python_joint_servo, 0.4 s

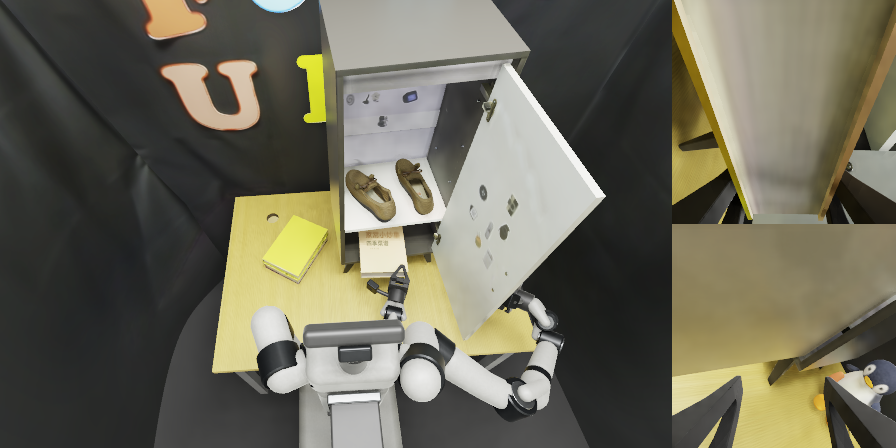R joints 48 67 45 -82 61 -64 -87, 272 -461 271, 61 75 -26, 69 -34 64, 53. L joints 12 -4 -69 -77 90 -51 -13, 387 -211 178, 95 -30 -3, 3 -1 100, 44. Camera -195 23 1364, 56 0 -83, -4 -100 -3
right.servo_j([0.841, 1.164, 0.784, -1.425, 1.069, -1.118, -1.523])
right.gripper.move(0.053)
left.servo_j([0.206, -0.078, -1.209, -1.350, 1.562, -0.881, -0.223])
left.gripper.move(0.044)

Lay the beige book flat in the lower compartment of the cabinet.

right.gripper.move(0.054)
left.servo_j([0.219, -0.238, -1.107, -1.161, 1.568, -0.878, -0.311])
left.gripper.move(0.000)
